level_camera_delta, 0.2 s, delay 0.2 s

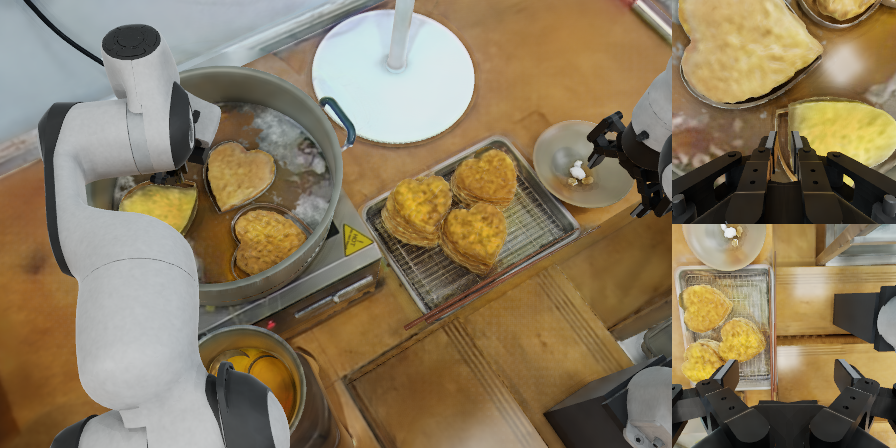R 404 756 384, 3 100 -3, 50 -4 -87, 85. L -271 890 483, -7 100 0, -20 -2 -98, 14. Camera 1182, 0 92 40, 100 0 0

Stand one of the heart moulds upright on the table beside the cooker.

L499511508503498503501
